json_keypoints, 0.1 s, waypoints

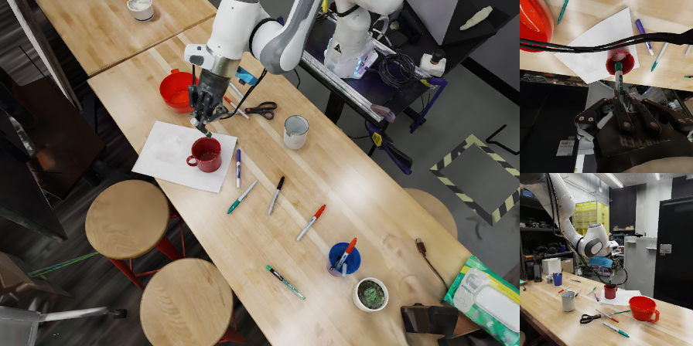R 653 13 197, 56 4 -83, -9 100 -1, 17. Camera 886 531 962, -30 -34 -89, -75 66 0
{"arm": {"points": [585.5, 8.1, 296.6, 654.5, -5.6, 197.6, 651.3, 31.3, 197.2]}}

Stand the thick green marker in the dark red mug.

{"arm": {"points": [605.4, 15.2, 283.9, 678.3, 8.4, 188.3, 677.5, 28.6, 188.4]}}
